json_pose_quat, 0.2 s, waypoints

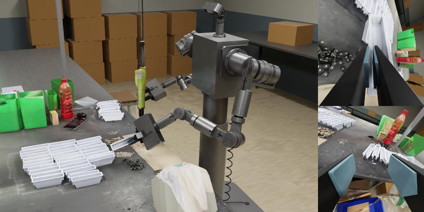R 312 -405 134, 93 1 -37, 12 -95 29, 52. L 534 167 118, 68 -43 -59, 23 -64 73, 4. Camera 942 1678 871, -32 -88 -34, -94 34 0
{"right": {"position": [0.312, -0.405, 0.134], "rotation": [0.087, 0.817, 0.136, 0.554], "gripper": 0.052}, "left": {"position": [0.534, 0.167, 0.118], "rotation": [0.341, 0.855, 0.255, 0.295], "gripper": 0.004}}

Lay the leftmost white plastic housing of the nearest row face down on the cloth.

{"right": {"position": [0.312, -0.406, 0.135], "rotation": [0.088, 0.817, 0.136, 0.554], "gripper": 0.051}, "left": {"position": [0.517, 0.168, 0.132], "rotation": [0.401, 0.831, 0.281, 0.265], "gripper": 0.000}}
